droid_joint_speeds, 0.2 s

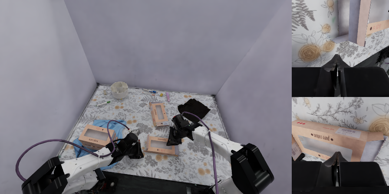R joints 32 97 60 -35 -15 37, 245 -76 48, 13 36 -92, -2 -93 -37, 0. L joints -43 68 24 -9 10 -50, 160 83 34, 33 -53 -78, -4 -83 56, 0. Camera -42 64 805, 66 4 -75, 10 -99 3

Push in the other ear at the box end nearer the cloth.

[0.00, 0.00, 0.01, -0.01, 0.00, 0.00, 1.00, 0.35, 0.43, 0.29, 0.16, 0.23, 0.23, 1.00]
